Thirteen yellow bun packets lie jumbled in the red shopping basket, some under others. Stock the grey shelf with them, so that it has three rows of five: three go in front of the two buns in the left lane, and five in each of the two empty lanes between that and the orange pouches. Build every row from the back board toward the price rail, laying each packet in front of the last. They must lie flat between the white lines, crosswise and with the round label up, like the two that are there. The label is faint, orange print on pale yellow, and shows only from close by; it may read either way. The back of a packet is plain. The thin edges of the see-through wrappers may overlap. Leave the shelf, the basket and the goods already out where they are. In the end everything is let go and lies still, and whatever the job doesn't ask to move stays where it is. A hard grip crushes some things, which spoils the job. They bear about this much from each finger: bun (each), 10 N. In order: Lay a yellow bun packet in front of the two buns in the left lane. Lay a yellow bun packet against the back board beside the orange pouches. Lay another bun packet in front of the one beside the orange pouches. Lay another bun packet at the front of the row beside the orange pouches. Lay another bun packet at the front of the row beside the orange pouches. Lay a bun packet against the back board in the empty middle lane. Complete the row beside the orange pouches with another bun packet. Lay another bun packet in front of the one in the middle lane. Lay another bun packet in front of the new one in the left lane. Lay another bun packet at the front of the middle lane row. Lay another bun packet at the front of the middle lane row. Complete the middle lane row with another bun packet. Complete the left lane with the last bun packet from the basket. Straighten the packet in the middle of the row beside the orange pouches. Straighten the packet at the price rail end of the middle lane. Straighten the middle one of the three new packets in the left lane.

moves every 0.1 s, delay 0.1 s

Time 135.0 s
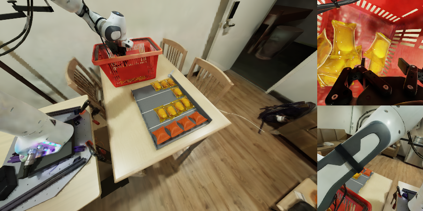C553 R418621460476596512440476576080e394498356

R504516502495537510500
R502518503496533509500
R498524506497525507500
R495528508499518505500
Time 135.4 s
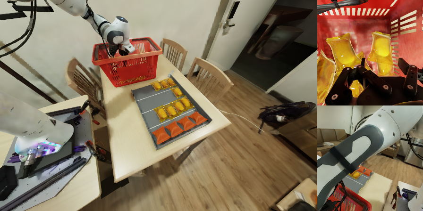C553 R419625459472595514474478594080e395499357

R494527509500511503500
R494525510501507501500
R495521510502504501500
R495519510503503501500
